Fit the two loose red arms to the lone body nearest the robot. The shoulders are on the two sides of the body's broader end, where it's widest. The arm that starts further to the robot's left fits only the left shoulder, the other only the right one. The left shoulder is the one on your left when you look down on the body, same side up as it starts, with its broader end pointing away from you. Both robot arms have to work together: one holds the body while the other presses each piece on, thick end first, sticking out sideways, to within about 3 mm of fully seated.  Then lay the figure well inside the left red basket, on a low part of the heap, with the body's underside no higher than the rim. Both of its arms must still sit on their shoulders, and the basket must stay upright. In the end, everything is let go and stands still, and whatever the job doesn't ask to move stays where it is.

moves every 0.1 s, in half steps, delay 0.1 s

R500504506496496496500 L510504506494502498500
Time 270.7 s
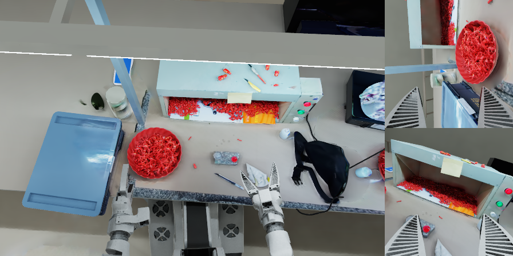C567 R561779328493536593594472518119e535741170 L434779321496538592500592462119e456740159

R499508514492492494500 L519508513490504496500
R499504514496494496500e556538505 L515494517496504496500e443524509
R499500516496494494492e564538505 L515494517496504496490e427524511
R495508514492490492492 L523504517490506496490
R499504518494490492500 L527502521490508494500
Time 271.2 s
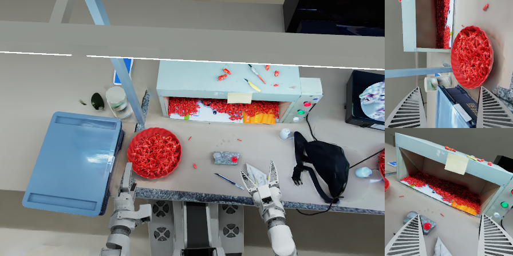C567 R561781331490541590592469525113e544748172 L438782323500546589502589454111e447745161

R499504520494492492500 L525496523492506494500
R499506520492492492500e548554542 L521496523490506496500e462550546
R499500514496494496500 L515492517496504496500e466532532
R501500516496492494495 L515492519496504496494
R497506516494490494495 L521502517492506494494
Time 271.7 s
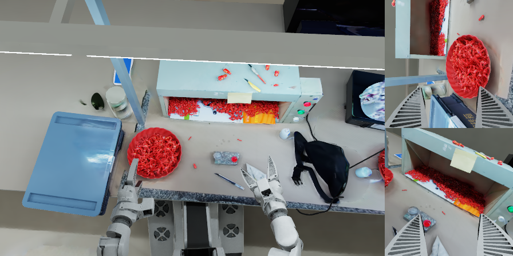C567 R560783334486547587588465533110e554760180 L443784326506553584503584446107e440756171

R501506520494490492500e538542550 L525500523492506494500
R501508520494490492500 L523504521490506496500
R501508522494490494500 L525502521490506494500
R503504514496494496500 L515498517496504496500e464522542
R503504516496492494494 L515498517496506496494e454516542
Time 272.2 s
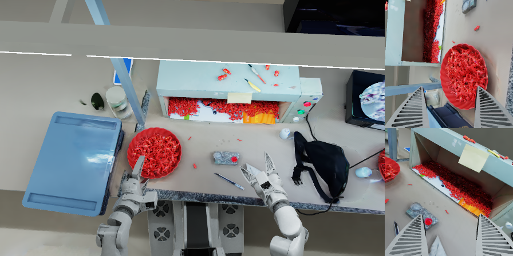C567 R559785338481553583582463543106e563768191 L448785330513560579505579439102e435766184

R503508518494490494494 L521506515490508496494
R503508522494488492500 L521506521490508496500
R501508522494488492500 L523502523492508496500e423508568
R501508520494490494500 L521502521492506496500e383482567
R503508520494488494494 L517508517490508498494
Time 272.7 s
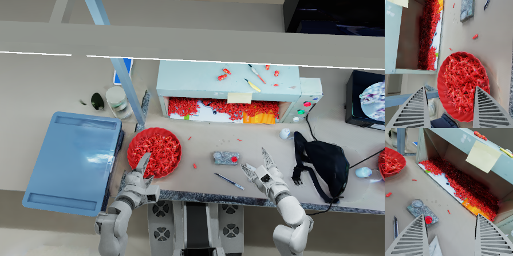C567 R559787342476558578575461553100e574773202 L454787334521565573504574433096e422769197

R501508522494486494494 L519510517490510498494
R499508522494486494500 L521506521490510498500e408460574
R499508522494486494500e562494551 L519506521490510498500e416456574
R499506520496488494500e560490541 L509504518494508500500
R505506520496488494494 L511504519494508500494
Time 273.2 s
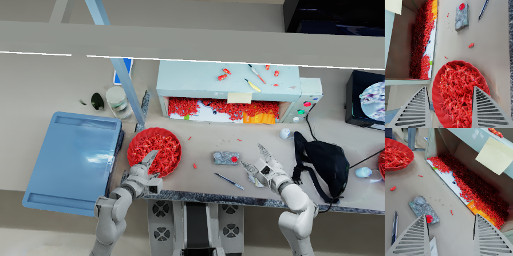C567 R558790346469563571566461564094e585774214 L460789337529571564501567426090e400761214

R503508522494486496494 L521508517492510498494e463474554
R499508524494484494500 L519506519492510498500e463470556
R499506526496484494500e560476543 L517506521492510498500
R497504518498488496500e555472527 L511502519494506498500
R507506520498488494494 L513502517496506498495e472468539
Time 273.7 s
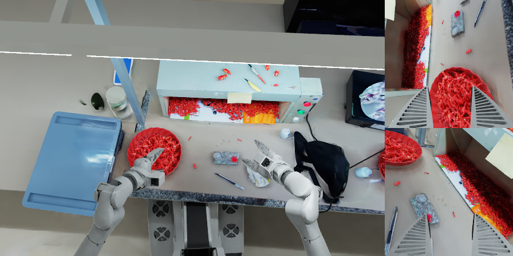C567 R557792351463568564556462573088e597771224 L465792341536574556496561421083e393756225

R501508522496482496494 L519504517494510496495e466458542
R499508526496480496500 L513508521492512498500
R499506526498482496500e548466540 L515506523494512498500
R497508524496482496495e552460538 L519506519494510502494e481466553
R505512526496480494495 L523508515492510504494e477454561
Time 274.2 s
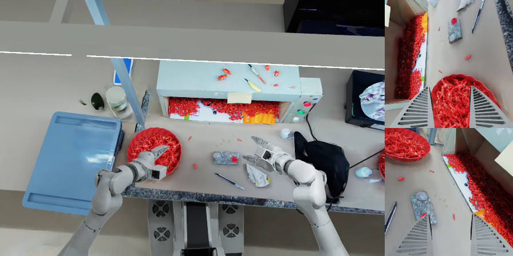C567 R557795356457571555544463582080e606765233 L471794344543577547490556418077e389751236

R503508528498480494500 L513504521494508506500
R499504524498484496500 L509498520498506504500
R499504522496486494493e536458540 L513504513496506510494e491460560
R499508524496486492493e540450546 L520512505491508516494e494450580
R509508528497488488500 L507502518495504520500
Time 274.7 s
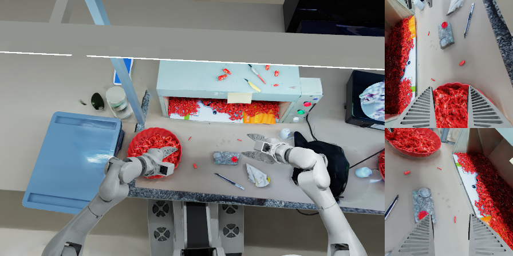C567 R556799360452576545529466589071e613758244 L477799344542583537480548415067e387743250

R505502524498492492500 L503494522497502514500
R501498524496492490494 L511496517497504514495e505450572
R497510520495492486494e519456555 L516506511495506518495e508428588
R506502532497494484500e519450561 L511494523497506520500
R515492529499498488500 L505482530501502512500
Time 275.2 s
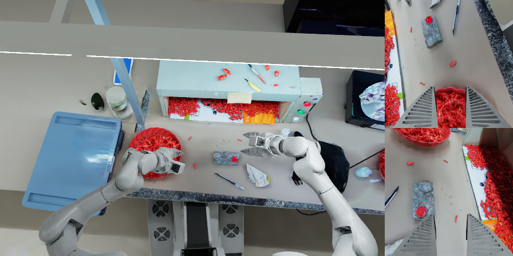C567 R554804363456583536517469593063e617750255 L481805343531591528468537413061e389732270

R509490530498496490495 L511486527499504512495
R503508524493494488495 L516506511493510518495e532432578
R501500530495494488500e491474560 L519494521495510518500
R500494534497494488495e491470560 L521488529499510516495
R506492538497494486495 L523498517495512518495
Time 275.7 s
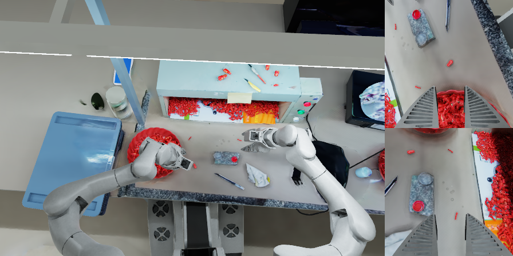C567 R555808367464589527508474596057e615745267 L484807345519596520457527414054e397718287

R502494534497494488500 L521498513493512516500e553438559
R495498530494494490495 L523494517495514516500
R495504526493492488495e481472555 L525500515495516516500
R493498524496492492500e492466544 L522500509495514512500
R498482536500494494500 L522502509493514512492e557454533
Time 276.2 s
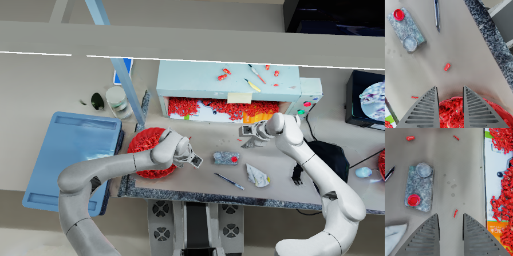C567 R555812371473595518500481598048e610742279 L489810346506599512444513418050e411706301

R499498524494494492500 L520508503491516514492e567452533
R495502518494494492500 L521498513495514512500
R493500516494502494493e486472535 L520498511496516510500
R495502512492508496493e486468535 L516506501492516510500
R503486524494512496500 L516506501492516510500e557468515
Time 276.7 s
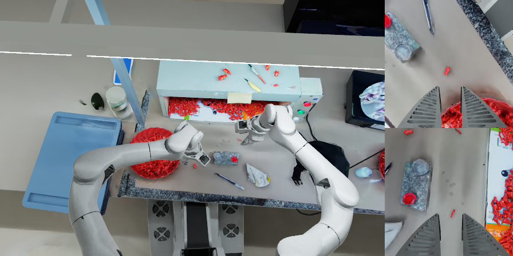C567 R555814373479597511496488599043e606738288 L492813346497600504433501426042e424699307

R499496516490514496500 L516504503494516510495e557468513
R498504508488518495500 L518500509496516508495
R496498508490518496500 L516502505496514506500
R498494506492514498500 L510504498496510506500
R498496508492516498494 L508502498496512506500e544472502
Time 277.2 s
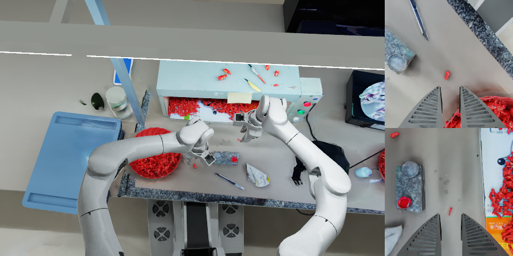C567 R555815375485599504510497599041e599733296 L495815346489599499424491435036e437694310

R500500506490518496494 L508502500494514504500e546470502
R496500504490518496500 L514496509496514504500
R496496508494514496500 L512498507498512504500
R498500504492516496500 L508502500496512504500
R498502502488518493500e465474530 L506506500494516504500e546482496
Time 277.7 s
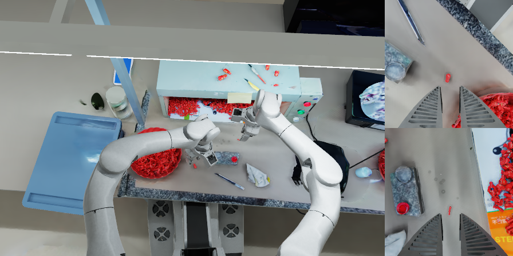C567 R556817375489599498525505597035e593729302 L497816346485599496418486445036e447690310

R498500506490520494500e458472532 L506508498492518506500e556480495
R495492516494518494495 L516496509496518504494
R498498510494516494495 L514500505494518504494
R496500502492512496500 L508504498494516504500
R496500500494510496500 L506506498494514504500e546494492
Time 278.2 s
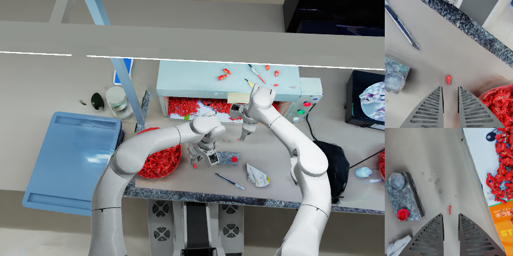C567 R556818376494599491538511592030e585726307 L499817346481598493412480457030e456690309

R494496506498508498500 L504506498496512504500e549490490
R496498502 L512494507500506500500
Re496486506 L508496502
Re498486506 L502498502
R500492508
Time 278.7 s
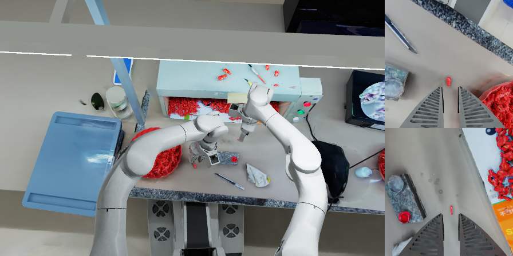C567 R556819375495599489542512590030e581724309 L499818346479597491410477463030e462689308

R498498504
hold
hold
hold
hold
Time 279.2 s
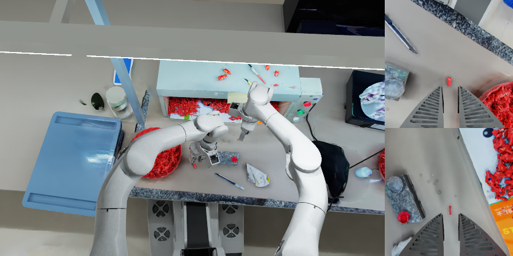C567 R555818376495599489542512590030e581723309 L499818346479597491410477463030e462689308

hold
hold
R500506500504500498494 L498506500502500492500
R500512498506500496494 L498512500507500486500
R500516490506502496500 L488514501509500486500
